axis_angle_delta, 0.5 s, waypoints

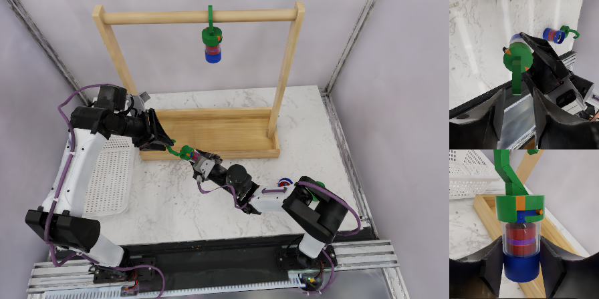R 320 49 192, 63 78 7, 67 -58 47, 40. L 317 129 293, 28 -62 -74, -2 -77 64, 33. Camera -105 -36 965, 50 -2 -87, -6 -100 -1

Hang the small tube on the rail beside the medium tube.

right position: 3.8 -0.6 0.4; rotation: 0.73 0.47 0.50 11.6; gripper: 0.0
left position: -1.0 1.9 2.3; rotation: -0.26 -0.42 -0.87 0.2; gripper: 3.4
